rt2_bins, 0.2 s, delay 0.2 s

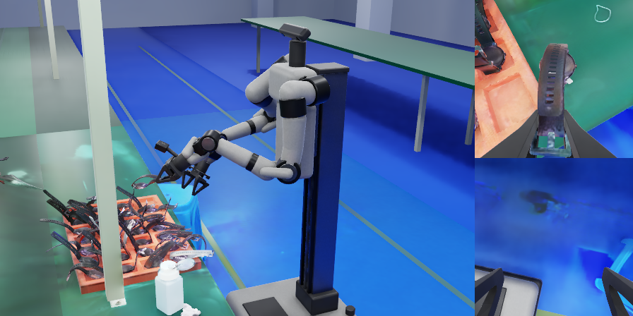R 367 -287 -85, 56 13 -82, 21 -98 -2, 89. L 546 -26 86, 69 -36 -63, -46 -89 -1, 20. Base. Camera 930 1780 834, -33 -88 -34, -94 35 0

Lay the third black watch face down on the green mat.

0 128 128 128 128 128 128 2 133 91 129 124 129 124 255 128 128 128
